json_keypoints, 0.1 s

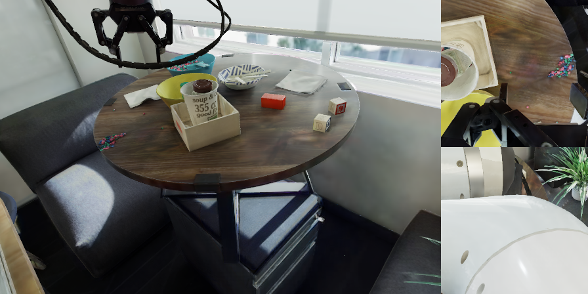R 482 -67 196, -10 13 -99, -85 50 16, 72. Camera 234 -586 366, 51 62 -59, 71 -70 -11
{"arm": {"points": [494.6, -83.3, 314.7, 521.7, -90.6, 189.2, 443.2, -44.0, 203.5]}}

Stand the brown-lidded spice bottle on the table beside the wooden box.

{"arm": {"points": [534.7, -110.7, 312.1, 570.0, -112.0, 188.5, 484.6, -78.4, 198.2]}}
